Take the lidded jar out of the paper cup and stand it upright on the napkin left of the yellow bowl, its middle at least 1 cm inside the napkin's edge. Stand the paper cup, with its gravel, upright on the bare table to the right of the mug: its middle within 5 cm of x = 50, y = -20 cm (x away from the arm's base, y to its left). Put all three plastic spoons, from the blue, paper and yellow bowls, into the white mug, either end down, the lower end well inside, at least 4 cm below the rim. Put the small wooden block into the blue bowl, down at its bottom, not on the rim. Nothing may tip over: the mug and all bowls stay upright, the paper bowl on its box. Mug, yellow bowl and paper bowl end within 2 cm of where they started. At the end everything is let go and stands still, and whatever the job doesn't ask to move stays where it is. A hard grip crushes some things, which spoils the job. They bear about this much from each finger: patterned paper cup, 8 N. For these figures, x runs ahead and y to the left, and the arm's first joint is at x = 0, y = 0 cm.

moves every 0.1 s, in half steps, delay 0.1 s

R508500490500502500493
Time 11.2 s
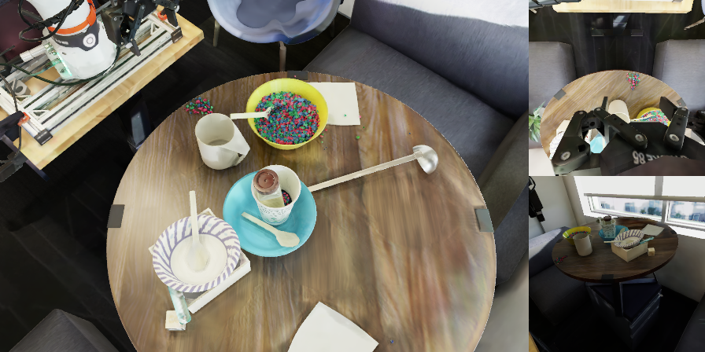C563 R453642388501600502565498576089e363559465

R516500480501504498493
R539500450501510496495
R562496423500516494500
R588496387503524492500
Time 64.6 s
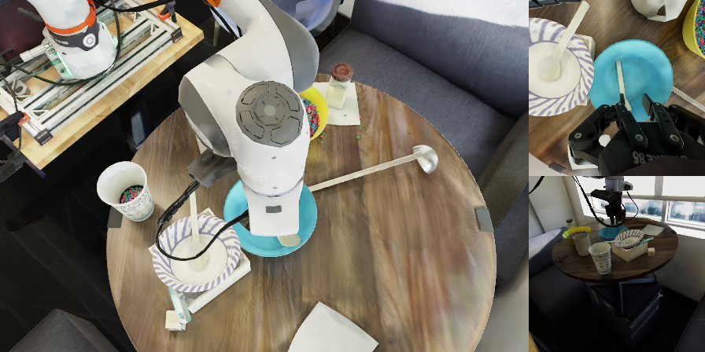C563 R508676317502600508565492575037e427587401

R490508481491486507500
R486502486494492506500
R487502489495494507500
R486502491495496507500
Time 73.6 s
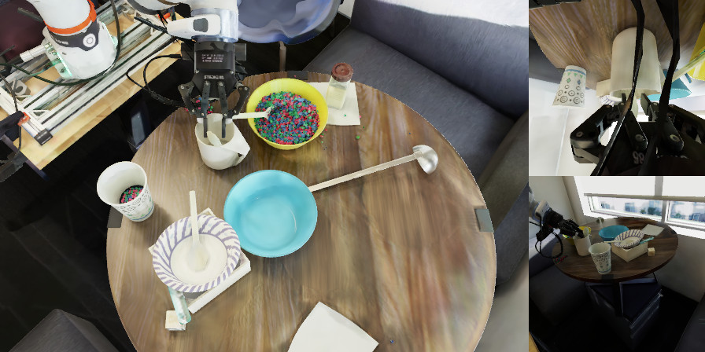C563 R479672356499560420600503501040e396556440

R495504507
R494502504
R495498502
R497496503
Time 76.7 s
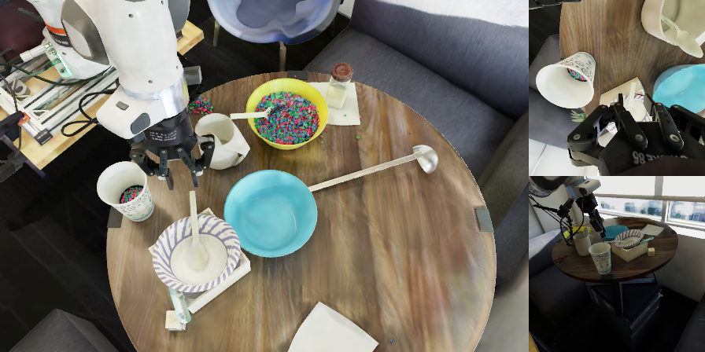C563 R468669327505596473599498512041e396558430

R518504492
R515504495
R514506497
R511508498
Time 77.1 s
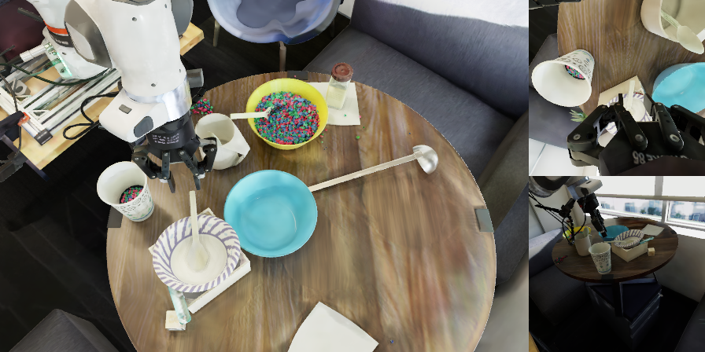C563 R469668327506596472599498513041e398558430

R508508496
R503506497
hold
hold
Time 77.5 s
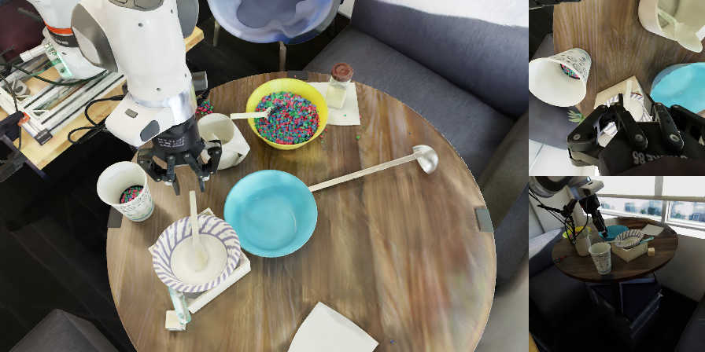C563 R470669326506596473599498514041e399559429

R496498505
R496498505
R498498506
R499498504
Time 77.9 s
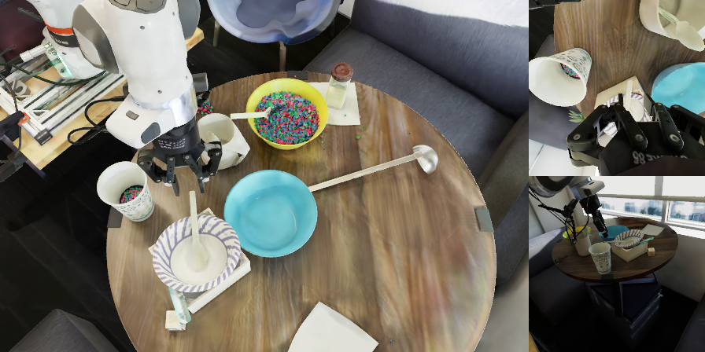C563 R470670326505596473599499514041e400559429

R499496504
R499496504
R499496504
R499496504
R499508502
R499518502497500501500
R499546497495498502500
R501572492492498504500
R503578486490498503500
R502574482491500501500
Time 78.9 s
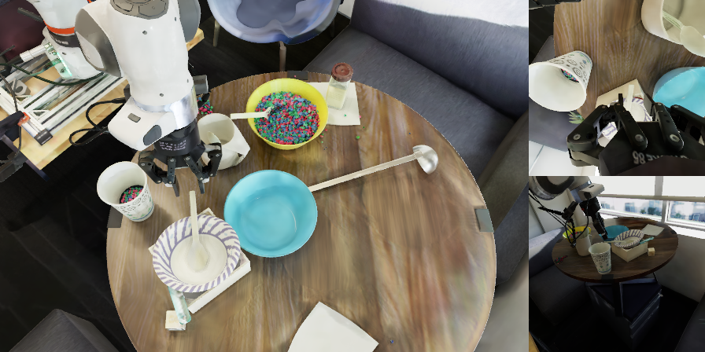C563 R470675327504596473599500514041e402559428

R502552482493500502500
R502532484494502500500
R502516484494502498500
R504510484492502497500
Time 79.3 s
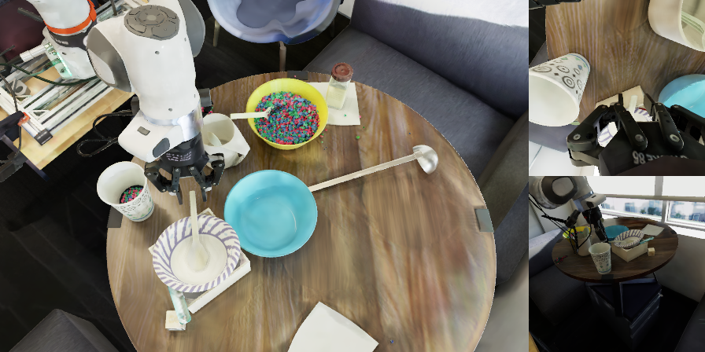C563 R470680326502596473599502515041e406561426

R504508484492502497500
R504510484492502497500
R500512487494502498460
R497512490496502499460
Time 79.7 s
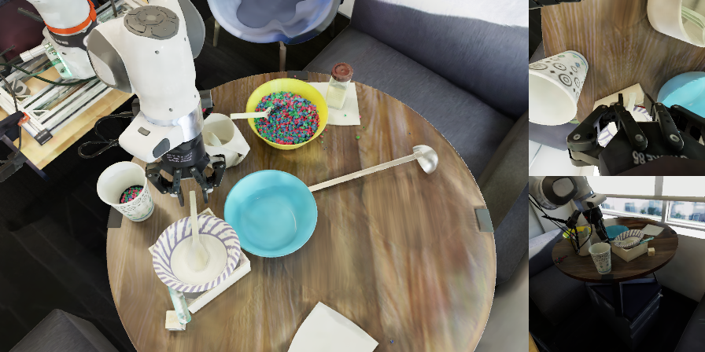C563 R470680325504596471599501515040e406561426

R495510496498502499462
R498504499500500500472
R499500502500500500482
R501498503500500500490
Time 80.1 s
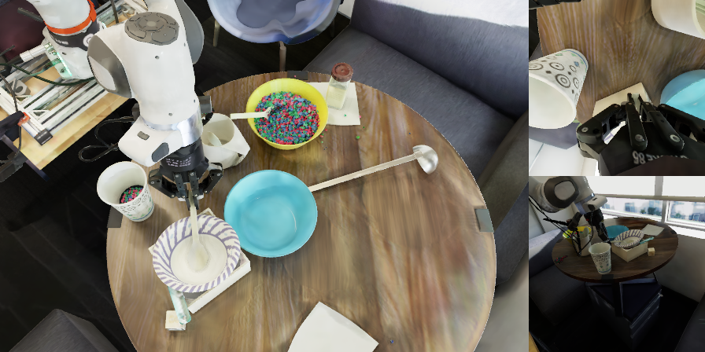C563 R470682324503595470599501514010e407562425

R502484505500500500490
R502472507502500501490
R502448513510504495490
R499424521518506492490
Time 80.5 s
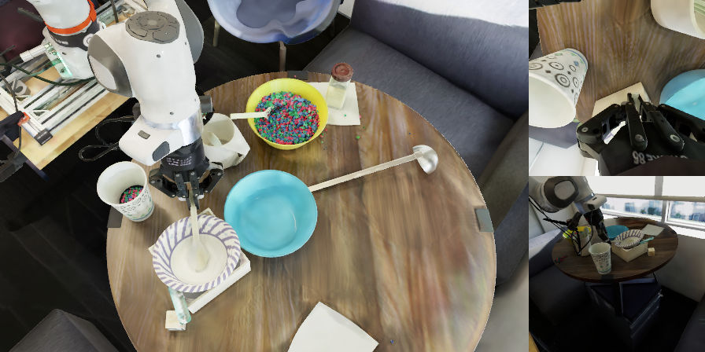C563 R470681324504595470599501514010e406561426

R498404533535514485490
R501390545550518480490
R504382559560520475490
R510378567563520472490
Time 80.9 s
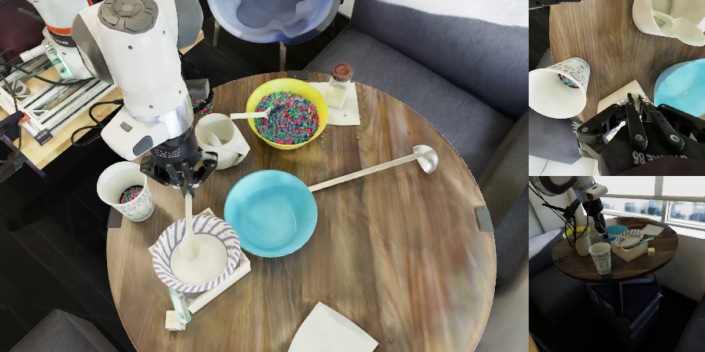C563 R469670327508598483600493503010e401559427

R514376586567518469490
R519374600567518467490
R520376614565518466490
R520376622565520466490
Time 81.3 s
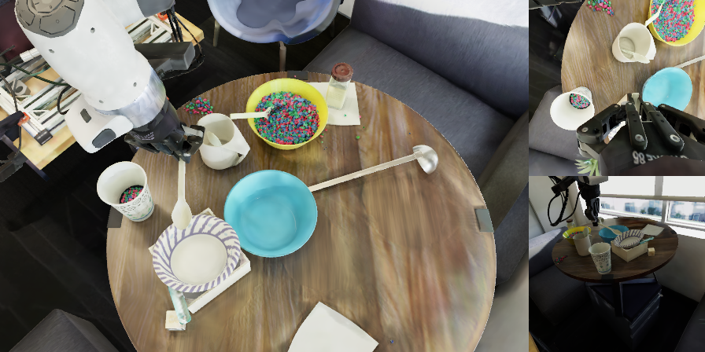C563 R469652339523596515596480482010e394558430

R519388618565522466490
R517398611565524466490
R516412597568524465490
R515422588568526465490
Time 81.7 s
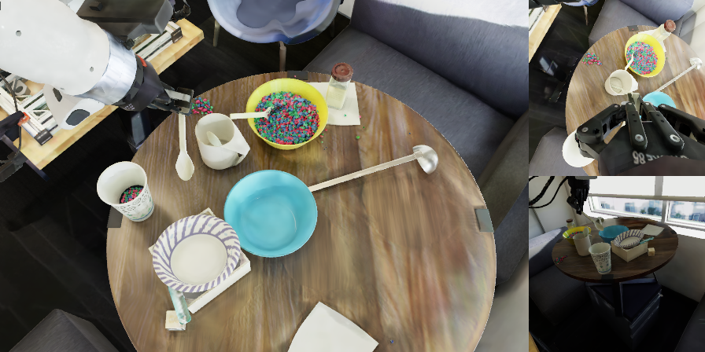C563 R470639354540583539589474463010e389557431

R516432580568526465490
R516436574568526465490
R515440569566526464490
R514442562564524466490
